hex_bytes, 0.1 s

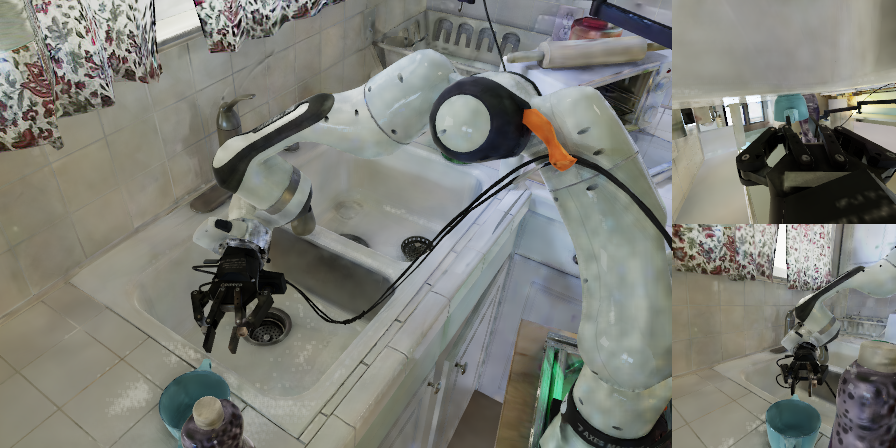R -178 678 548, -9 22 -97, 99 -10 -12, 37. Camera 733, 0 62 78, 100 0 0

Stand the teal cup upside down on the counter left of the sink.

81B8048137E17847D693C
